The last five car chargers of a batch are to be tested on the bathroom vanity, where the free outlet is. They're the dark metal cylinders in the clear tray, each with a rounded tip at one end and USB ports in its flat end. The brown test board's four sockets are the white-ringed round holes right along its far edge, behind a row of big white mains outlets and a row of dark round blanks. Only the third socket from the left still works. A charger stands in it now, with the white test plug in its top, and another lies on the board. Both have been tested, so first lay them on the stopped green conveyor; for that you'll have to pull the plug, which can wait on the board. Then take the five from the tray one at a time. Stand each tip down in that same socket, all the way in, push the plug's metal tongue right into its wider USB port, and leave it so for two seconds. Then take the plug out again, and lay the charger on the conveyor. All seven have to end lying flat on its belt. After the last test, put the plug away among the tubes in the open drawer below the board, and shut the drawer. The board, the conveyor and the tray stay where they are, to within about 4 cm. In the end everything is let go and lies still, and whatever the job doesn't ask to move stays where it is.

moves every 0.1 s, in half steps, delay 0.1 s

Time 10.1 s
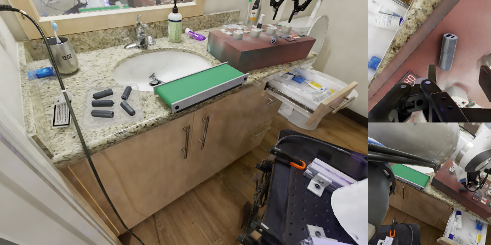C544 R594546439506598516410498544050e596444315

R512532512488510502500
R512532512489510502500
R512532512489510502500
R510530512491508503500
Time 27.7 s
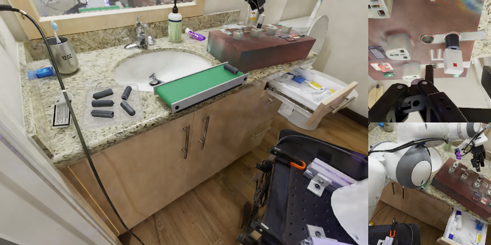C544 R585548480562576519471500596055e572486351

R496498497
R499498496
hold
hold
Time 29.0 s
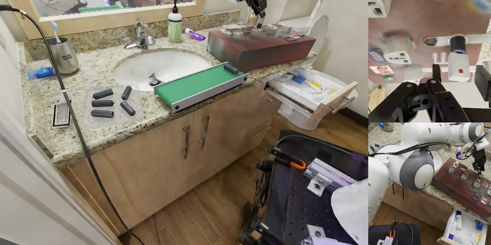C544 R590552481562577516472502596041e573488353

R508520511504496501500
R508522511504496501500
R510524512
R512522512
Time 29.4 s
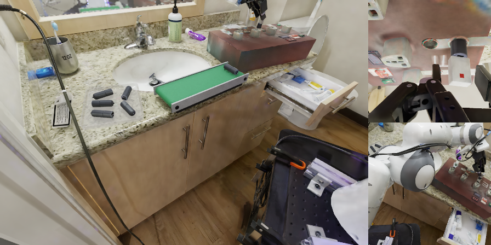C544 R591554481562577516472502596041e574489354

R508518511
R506512511504496501500
R502508511504496501500
R500506510504496501500
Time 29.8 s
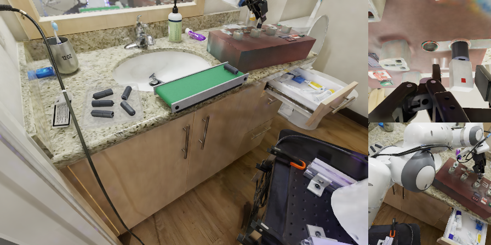C544 R592556482562577516472502596041e574489354

R500506510504496501500
R500506510504496501500
R501506506
R504504503
hold
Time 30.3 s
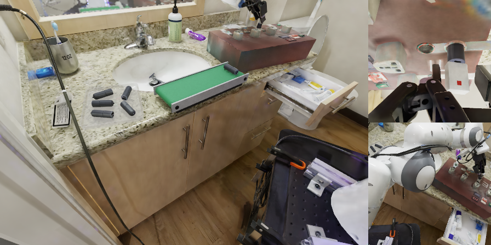C544 R592557483562577518470501596041e574489354

R502496498
R502494498
R500494498
R501494496
R499496496
R499496496
R499496496
R499496496
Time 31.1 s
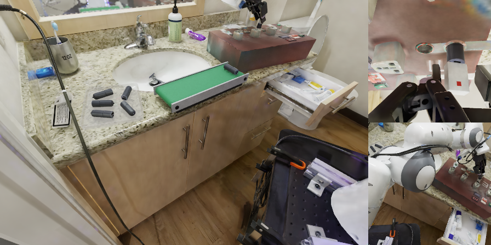C544 R593557483562577519470501595041e574489354

hold
hold
hold
hold
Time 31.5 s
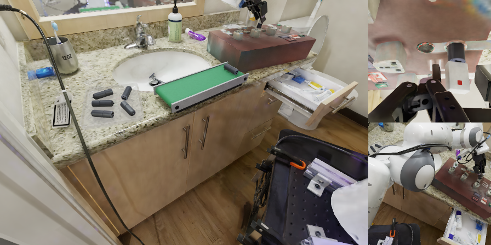C544 R592557483562577519470501595041e574488353

hold
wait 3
R500500502
R500500502502502500460
R500500502502500500460
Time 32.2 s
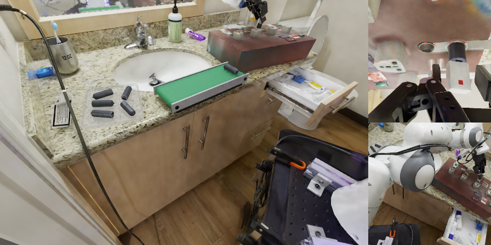C544 R593557483562576519470501595041e574488353

R500500502502500500460
R500500502500500500470
R500500500500500502476
R500500500500500502476
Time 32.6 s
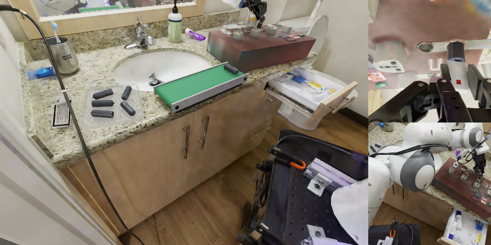C544 R593557483562576519470500596024e574488353

R500500500500500502476
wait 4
R500494500
R500484500
R500474500
R500464500
R500460490496502512490
R501458482495504521490
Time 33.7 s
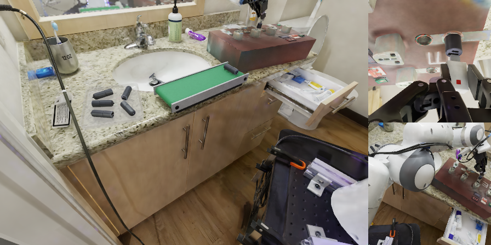C544 R592553484561577520471498596024e575486353

R500464464490506537490
R500472449488508547490
R498480437487508555490
R495484432486506559490
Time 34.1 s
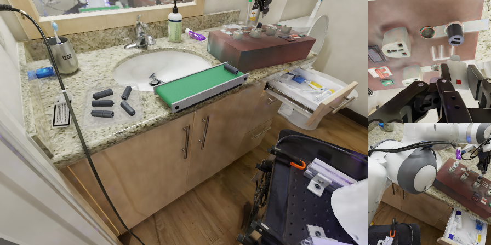C544 R593548481549586517475495597024e578479351

R491490430488506561490
R489494431490506561490
R489498431492506560490
R489500431492504560490
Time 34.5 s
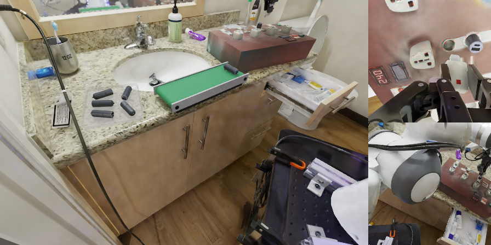C544 R593545472523597511483493598024e586468345

R489502431492504560490
R490502434494506560490
R494500436495506558490
R494500436495508558490
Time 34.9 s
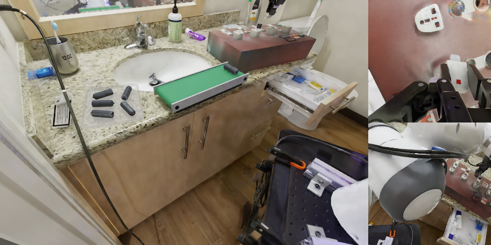C544 R592546463494600506490493599024e594460340

R496502439497508558490
R495504441497508558490
R495508441497508558490
R497508443497508556490
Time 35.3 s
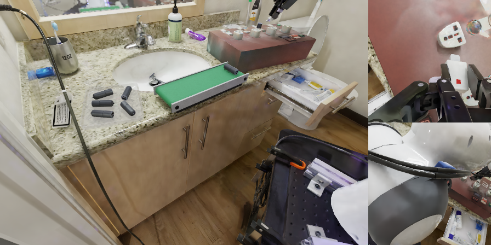C544 R591547454466594505497494600024e601455335

R497512445495508558490
R494514446495508558490
R495520457495508558490
R497526467495506558490
